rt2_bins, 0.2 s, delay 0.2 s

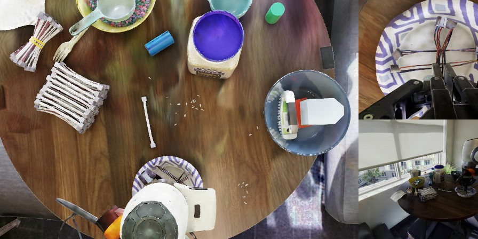R 505 -19 45, 1 -1 -100, 71 70 0, 9. Camera 614 -64 852, 5 3 -100, 0 -100 -3

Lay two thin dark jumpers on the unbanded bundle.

0 128 128 131 128 128 128 255
